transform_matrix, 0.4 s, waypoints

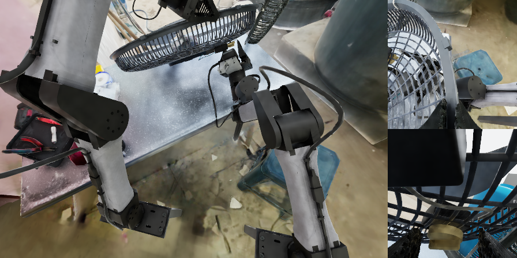R 587 13 144, 86 31 41, 9 -88 47, 49. L 447 58 331, 32 -70 -64, -79 -57 23, 8. Camera 57 -2 557, 42 18 -89, 20 -97 -10
right matrix: -0.505 0.088 0.859 0.587 0.368 -0.878 0.306 0.013 0.781 0.470 0.411 0.144; gripper: 0.049
left matrix: 0.527 -0.787 0.321 0.447 -0.431 -0.572 -0.698 0.058 0.733 0.230 -0.640 0.331; gripper: 0.008

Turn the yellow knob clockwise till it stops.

right matrix: -0.495 0.097 0.863 0.591 0.362 -0.880 0.307 0.014 0.790 0.464 0.401 0.141
left matrix: 0.499 -0.795 0.344 0.453 -0.424 -0.571 -0.703 0.056 0.755 0.205 -0.622 0.337; gripper: 0.000
